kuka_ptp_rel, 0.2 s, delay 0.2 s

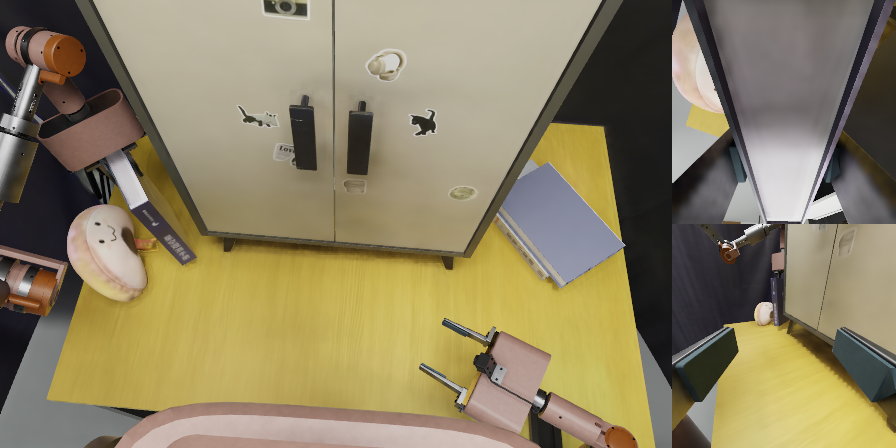R joints 69 -80 -88 -98 103 63 -104, 270 -153 242, 45 89 -7, 89 -45 2, 77. L joints -132 -75 109 -79 -39 117 -57, 548 422 263, -11 -17 -98, 57 -82 7, 36. Camera 60 1 1103, 44 3 -90, 7 -100 0

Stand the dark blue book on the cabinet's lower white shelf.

R: GRIP(78.0)
L: PTP_REL {A1 6.94, A2 -0.93, A3 -5.93, A4 -9.92, A5 -5.03, A6 4.03, A7 1.95}
L: GRIP(0.0)
